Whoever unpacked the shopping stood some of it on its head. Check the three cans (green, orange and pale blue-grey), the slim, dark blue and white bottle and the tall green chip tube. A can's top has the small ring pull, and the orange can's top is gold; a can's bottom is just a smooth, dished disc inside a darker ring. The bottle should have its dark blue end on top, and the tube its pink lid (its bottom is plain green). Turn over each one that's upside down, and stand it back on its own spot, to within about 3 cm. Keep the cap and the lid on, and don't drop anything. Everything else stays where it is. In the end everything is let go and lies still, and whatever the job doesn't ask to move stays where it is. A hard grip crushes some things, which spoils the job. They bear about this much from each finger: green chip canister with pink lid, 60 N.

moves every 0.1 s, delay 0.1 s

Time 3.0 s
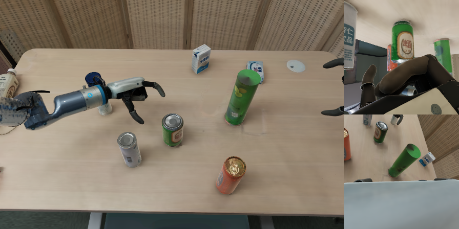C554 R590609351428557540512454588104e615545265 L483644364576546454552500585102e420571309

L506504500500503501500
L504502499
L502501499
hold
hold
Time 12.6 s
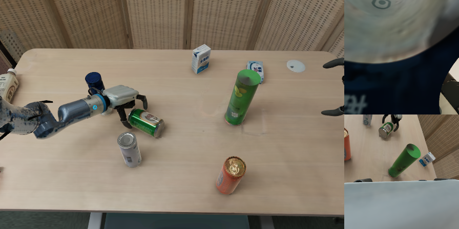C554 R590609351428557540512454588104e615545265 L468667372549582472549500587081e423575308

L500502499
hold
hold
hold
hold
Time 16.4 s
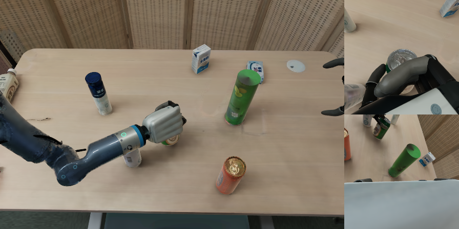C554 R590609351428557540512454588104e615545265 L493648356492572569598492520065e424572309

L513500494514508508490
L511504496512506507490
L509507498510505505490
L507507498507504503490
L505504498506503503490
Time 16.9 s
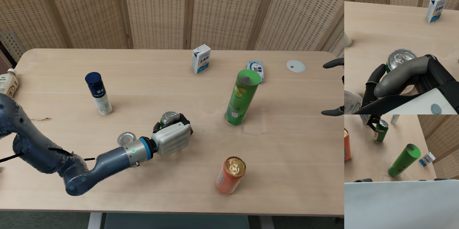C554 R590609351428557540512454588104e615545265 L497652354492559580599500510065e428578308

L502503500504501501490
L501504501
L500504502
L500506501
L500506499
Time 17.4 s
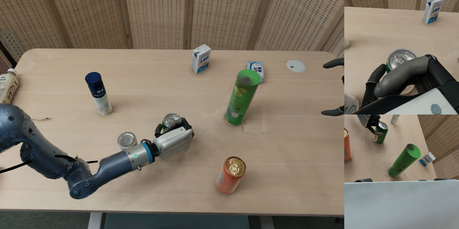C554 R590609351428557540512454588104e615545265 L498653354493555583600499509065e430581306

L499506498
L499506498
L499506498
L499506497
L499506497
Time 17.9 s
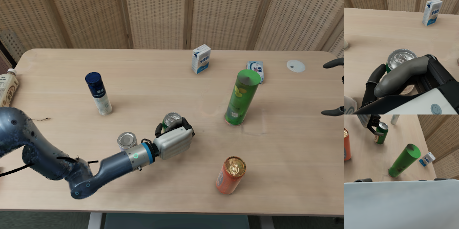C554 R590609351428557540512454588104e615545265 L498653355493554584600499509065e430581305

L499506498
L499506498
L499506497
L499502498498500501540
L500499499498500501540
L501496496498500501531
L501491495500500500510
L501484483500500500505
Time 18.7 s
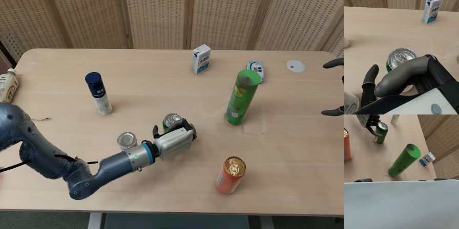C554 R590609351428557540512454588104e615545265 L499652352493556583600500508095e429579306

L502476474
L502473471
L501473473
L500485485
L499496497
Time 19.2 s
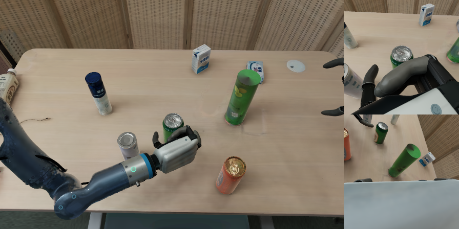C554 R590609351428557540512454588104e615545265 L500641339494556583600500508095e424575308

L497500503
L498500502
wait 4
L488492501502500500500
L476485500504500500500
L470486493505501501500
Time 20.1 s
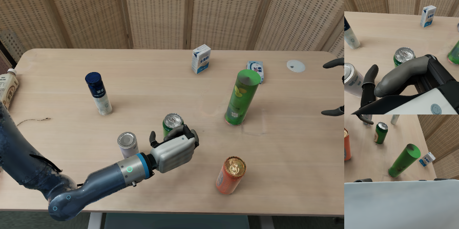C554 R590609351428557540512454588104e615545265 L495638340493554584600500509095e420574307

L470491485505502501500
L469493481504502500500
L480496487
L482500485503501500500
L479503478505501500500
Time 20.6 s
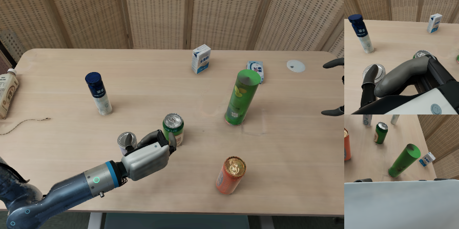C554 R590609351428557540512454588104e615545265 L482635333494547588600499507095e411572303

L476506475504501501500
L484503482
L487505487502501500500
L488508488503501500500
L490509487503501500500
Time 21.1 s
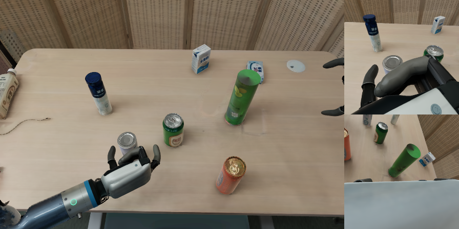C554 R590609351428557540512454588104e615545265 L472638325494542590600500506095e406576296

L493507490
L495505492
L496504493501501500500
L497504493
L497504494501500500500
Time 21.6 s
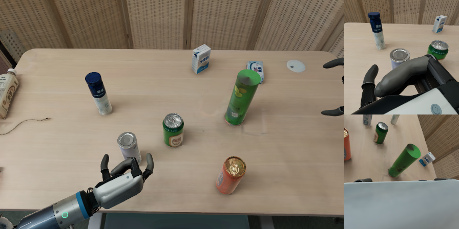C554 R590609351428557540512454588104e615545265 L468641322495540592600500505095e405580292

L497503494
L497503494501501500500
L498502496
L500501497
L501500498
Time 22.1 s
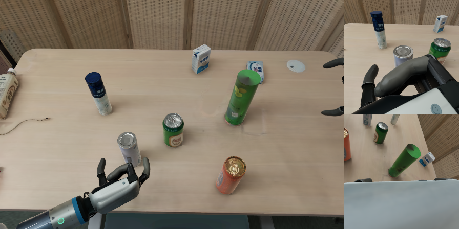C554 R590609351428557540512454588104e615545265 L467642320495539592600500505095e405581290

L502500498
hold
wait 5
L499507511500500500475
L499513521500500500475
L499508517501500501491
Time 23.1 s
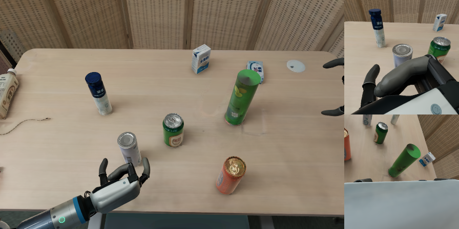C554 R590609351428557540512454588104e615545265 L467645323496539592600500505075e406582290

L499507514
L499509515
L499508516
L500507513
L499505511
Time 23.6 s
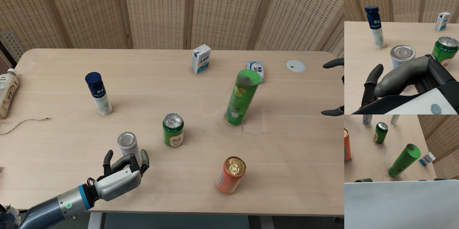C554 R590609351428557540512454588104e615545265 L466649330496539592600500504075e409584291

L499504509
L499504508
L500504508
L500503508
L500503508
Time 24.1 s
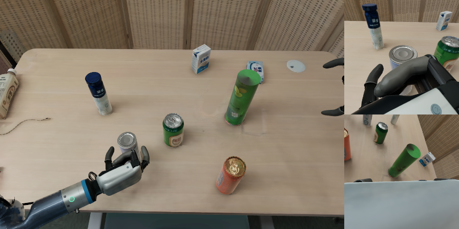C554 R590609351428557540512454588104e615545265 L466651334496539592600500504075e410585291

L499502506
L499501503
hold
hold
hold
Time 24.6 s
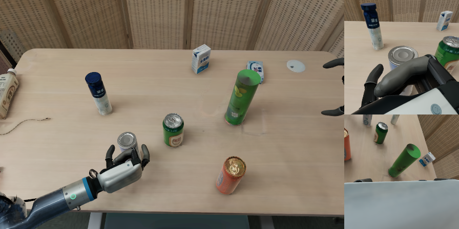C554 R590609351428557540512454588104e615545265 L466651334496539592600500504075e411586291

L500500501500499499460
L500500501500499499460
L500500500500500500460
L500500500500500500460
L499500500500500500460
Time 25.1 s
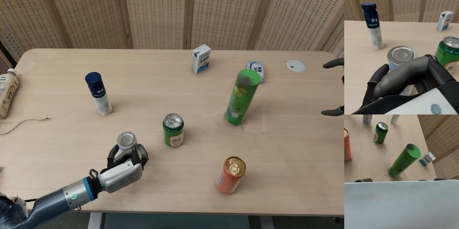C554 R590609351428557540512454588104e615545265 L466652335496539592600500505052e411585291

L499492500499499499490
L499483501498499499490
L498483503492496496490
L496487504487493492490
L495492504485493491490
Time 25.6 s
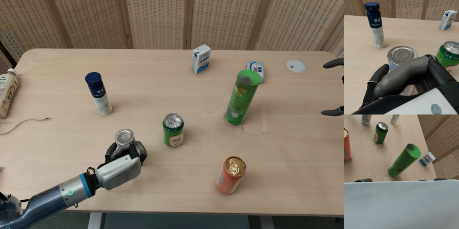C554 R590609351428557540512454588104e615545265 L465647334493551586599495511052e408579295

L495495504485493492490
L495497504485493492490
L496498504485493492490
L495499505486493492490
L495500505486493492490
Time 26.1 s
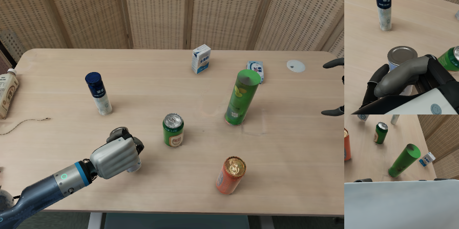C554 R590609351428557540512454588104e615545265 L463646336492575566595486527052e404571298

L495502504486493492490
L495502505486493492490
L495504505485493492490
L495504505485493492490
L495505505485493493490
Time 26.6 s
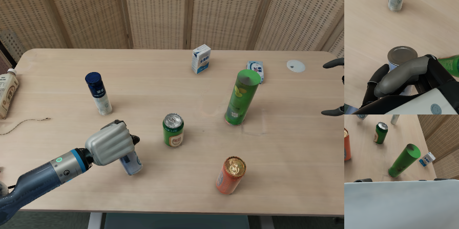C554 R590609351428557540512454588104e615545265 L460649337498591540588483544052e403565301

L495506505486493493490
L495508505486493492490
L495509505486493492490
L494509506486493493490
L495509506485493493490
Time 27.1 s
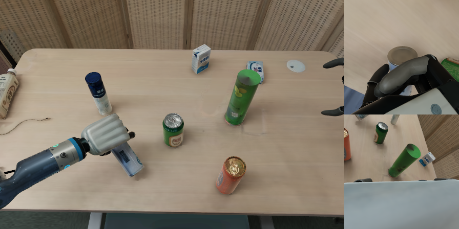C554 R590609351428557540512454588104e615545265 L457654338508599512579486560052e403561303

L494510506486493493490
L494511506486493492490
L494512505486493492490
L495513505486494493490
L497514503488496494490
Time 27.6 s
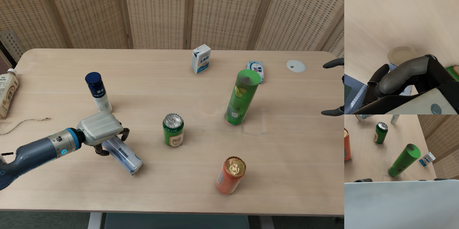C554 R590609351428557540512454588104e615545265 L454661341524596484567496574052e405561305

L497514503491497496490
L499512501493498497490
L499510501495498497490
L500505501498499498490
L500504500
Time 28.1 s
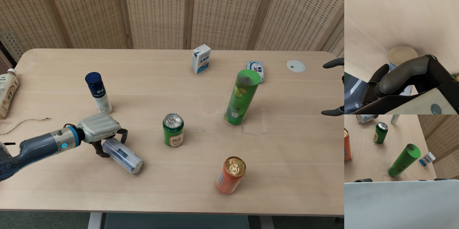C554 R590609351428557540512454588104e615545265 L453666342529592476563500577052e407564305

L501505499
L501507499
L501507500
L501506500
L501503500
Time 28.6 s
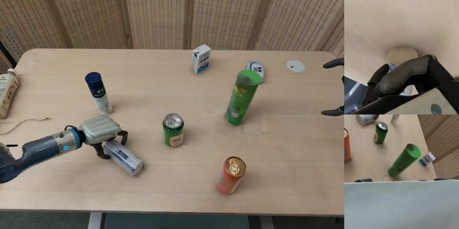C554 R590609351428557540512454588104e615545265 L453669342530592476563499577052e408566304

L500503498
L500503497
L500503497
L500502497
L500502497
L500503498
L500503498
L500500499499501501530
L500499500499501501530
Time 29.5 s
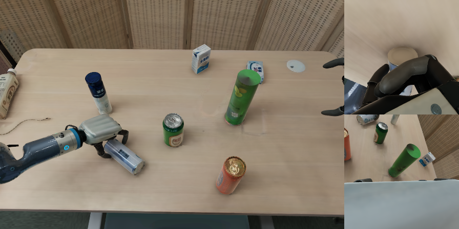C554 R590609351428557540512454588104e615545265 L453669342530592476563499577052e407566304

L502495498501500503521
L504491497504500505506
L509490495507499508500
L512492493510499512500
L515496490509499511500
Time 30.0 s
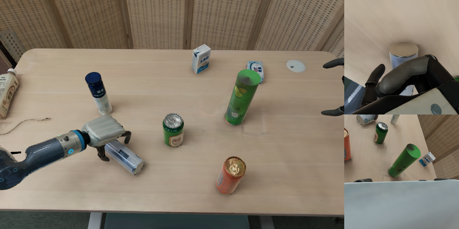C554 R590609351428557540512454588104e615545265 L456666339515598487565500576068e407564305

L513498491509498511500
L508499494505498506500
L508501495504498504500
L505503497507499507500
L509503493505499506500
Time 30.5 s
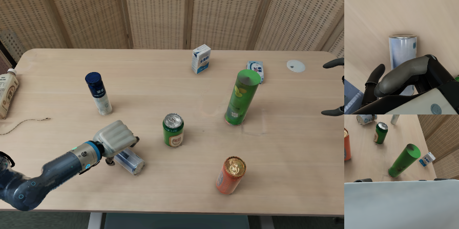C554 R590609351428557540512454588104e615545265 L461666336500600500565500576068e409568304

L505502497504498505500
L504503498503498503500
L503505498502499502500
L502506499502500502500
L501505500503500503500
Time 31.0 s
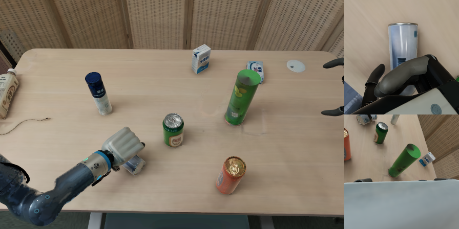C554 R590609351428557540512454588104e615545265 L463669334493600505564500577068e412574302

L501502499
hold
hold
hold
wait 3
L500500500500500500460
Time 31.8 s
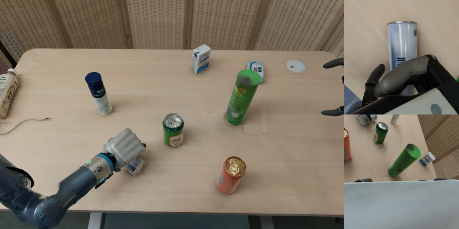C554 R590609351428557540512454588104e615545265 L463669334492599507564500577060e413576302

L500500500500500500460
L500500500500500500460
L500500500500500500460
L500500500500500500460
hold
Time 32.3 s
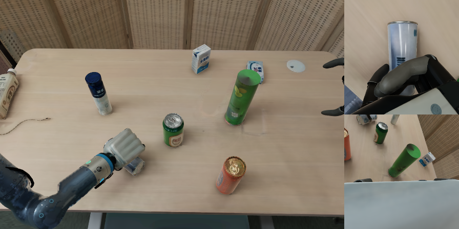C554 R590609351428557540512454588104e615545265 L463669334492599507564500577052e412575302

L500492500499499498490
L500483500499499497490
L500479504498497491490
L501479506496495485490
L500483505496494484490
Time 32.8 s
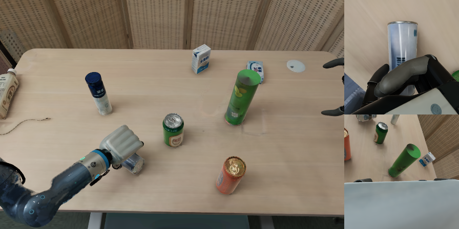C554 R590609351428557540512454588104e615545265 L463663333504600501560497580052e408571302

L500486503496495484490
L500487503495495484490
L499488504496495485490
L500489504496495484490
L501489503496495484490
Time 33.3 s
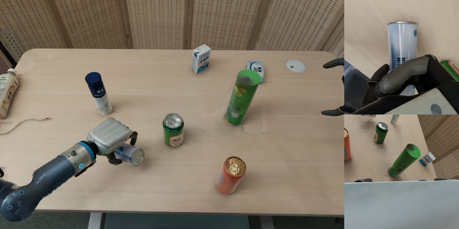C554 R590609351428557540512454588104e615545265 L464657334535593492548490587052e402567299

L500489504496495485490
L500490503496494484490
L499491504496494484490
L500491503496495484490
L502492503496495484490
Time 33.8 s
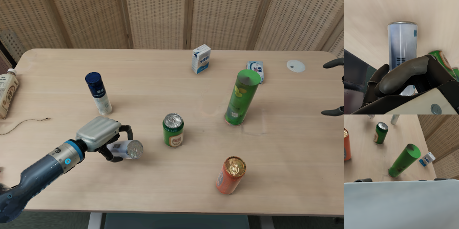C554 R590609351428557540512454588104e615545265 L464653334562578488534487593052e399568295

L502493502496494483490
L502494502496494483490
L501495503496495484490
L502496503496495484490
L502496502496495484490
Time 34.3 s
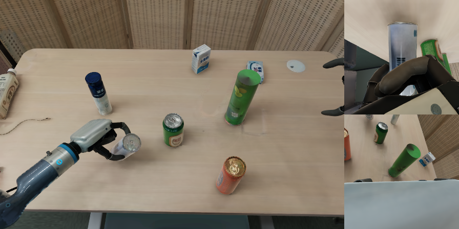C554 R590609351428557540512454588104e615545265 L464651335584554488520490597052e399574290

L502497501495494483490
L501498502495494483490
L502500502496494484490
L502500502496494484490
L502504501496495485490
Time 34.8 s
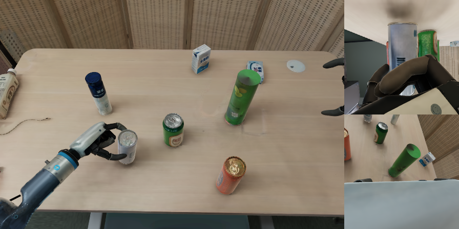C554 R590609351428557540512454588104e615545265 L465652336597522495506498600052e403584284

L501508501497496488490
L502508501498497491490
L502504500500499495490
L501503500
L500504500
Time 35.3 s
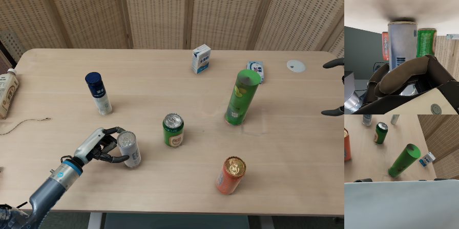C554 R590609351428557540512454588104e615545265 L465655336599511498502501600052e409591280

L501505500
L501505500
L501505500
L501504499
L500503499
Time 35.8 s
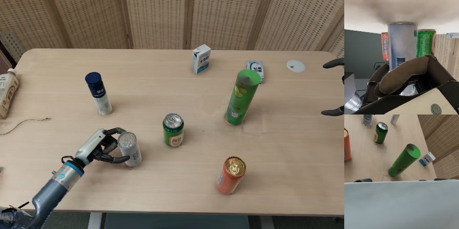C554 R590609351428557540512454588104e615545265 L465657336600509498502499600052e412593278

L500503499
L500504499
L500504499
L500503499
L500503499
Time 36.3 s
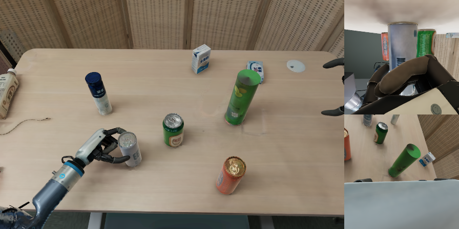C554 R590609351428557540512454588104e615545265 L465657336600509498502499600052e412593278

L499503499
L499501499499500501540
L499500500499500501540
L494499501499500501540
L490495502500500500524
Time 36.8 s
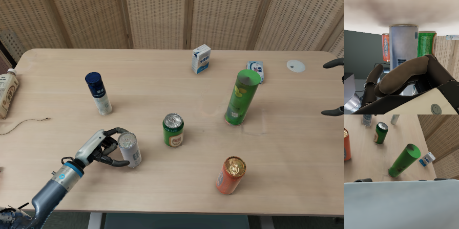C554 R590609351428557540512454588104e615545265 L464657336599511498502501600088e410592278

L479492501501500500514
L470490500501500500506
L476493501
L478490500
L475485499
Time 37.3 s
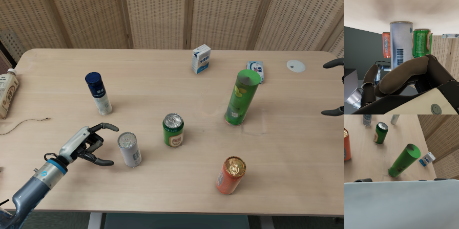C554 R590609351428557540512454588104e615545265 L454653336599511498502501600095e405588278

L475486501
L476483500
L472477498
L475483501
L488493500
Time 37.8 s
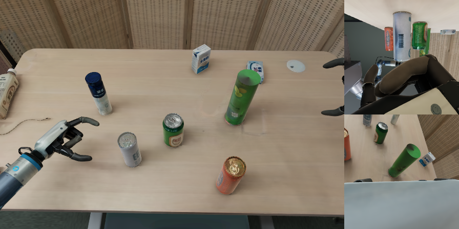C554 R590609351428557540512454588104e615545265 L440645337599511499501500600095e398582279

L494498498
L493498499
L493498500
L495498500
L498499499
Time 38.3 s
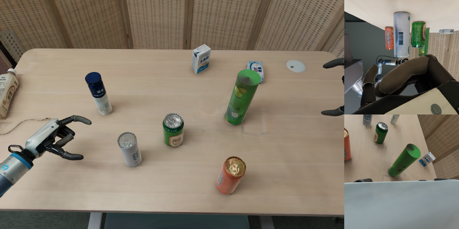C554 R590609351428557540512454588104e615545265 L436645337599511499501500600095e397582278

hold
L501498499
L501498500
hold
hold
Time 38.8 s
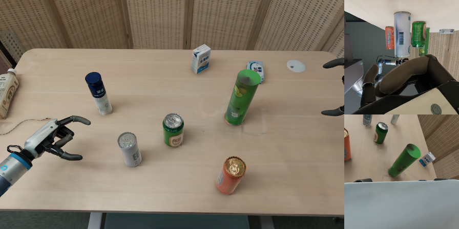C554 R590609351428557540512454588104e615547265 L436645336599511499501500600095e398582278

hold
R496514499498500504500
R493528498497500507500
R490537499495500509500
R489537501495500510500
R489537502495500510500
R492525501497500506500
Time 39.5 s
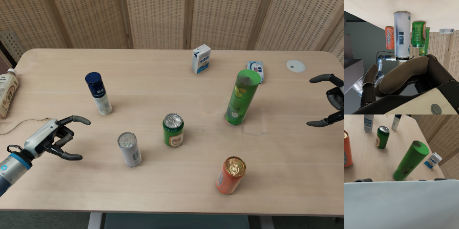C554 R587625351420547537520463591104e612558267 L436645336599511499502500600095e398582278

R491524504497500507500
R490528509495500512500
R488532509494500512500
R487530513494500511500
R485529518494500513500
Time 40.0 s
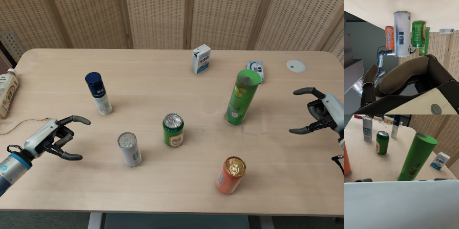C554 R582638355412533534526475593104e606570271 L436645336599511499502500600095e398582278

R488521515495499510500
R488516516495499510500
R487513519495500511500
R486513518495500510500
R492507509497500505500
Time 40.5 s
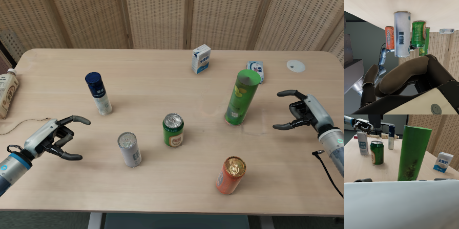C554 R576646364406516532531490595104e599579277 L436645336599511499502500600095e398582278

R493503508498499503500
R492501510498500505500
R491502510498500504500
R493501508498500504500
R495500508498500504500
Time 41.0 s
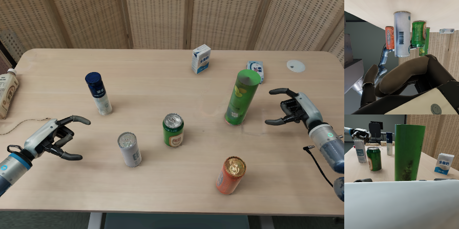C554 R572647368405510531531496595104e595581280 L436645336599511498502500600095e398582278

R495500507499500503500
R495501506499500503500
R495501506498500503500
R496501506499499502500
R497500503
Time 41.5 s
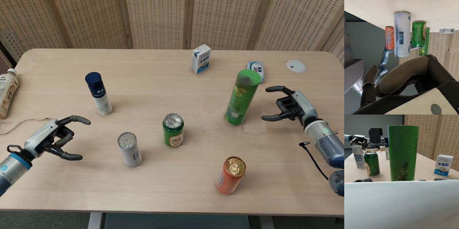C554 R571647371405505531531500595104e593581282 L436645336599511498502500600095e398582278

R498501500
R498500500
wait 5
R489503503500500500484
R478506506500500500484
R482504505499500501494
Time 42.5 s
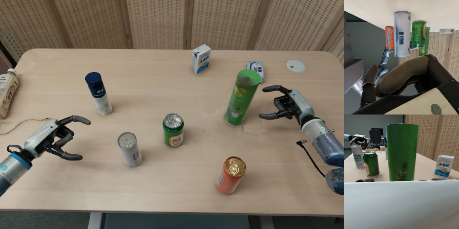C554 R566648373405506530530499595090e591583283 L436645336599511498502500600095e398582278

R486502505
R488502506
R486502506
R488503504
R491502504
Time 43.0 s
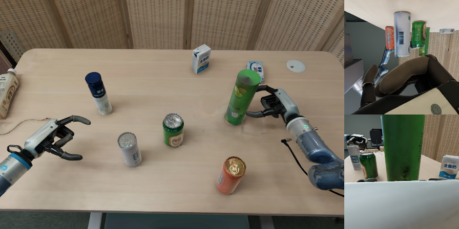C554 R559650375405506530530500595090e588584285 L436645336599511498502500600095e398582278

R494502503
R495502503
R495502503
R494501503
R495501503
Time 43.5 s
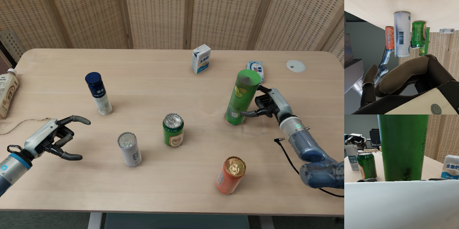C554 R555651376405506530530500595090e585585286 L436645336599511498502500600095e398582278

R498501502
hold
R502500501
hold
hold
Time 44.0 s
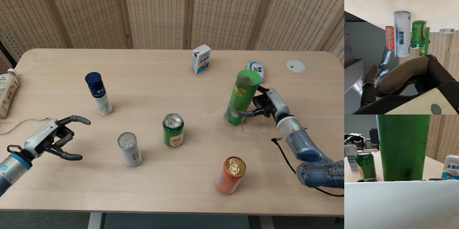C554 R555651376405506530530500595089e584586286 L436645336599511498502500600095e398582278

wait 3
R500500501500501500460
R500500501500501500460
R499500500500500501460
R499500499500500500460
R499500499501499499460
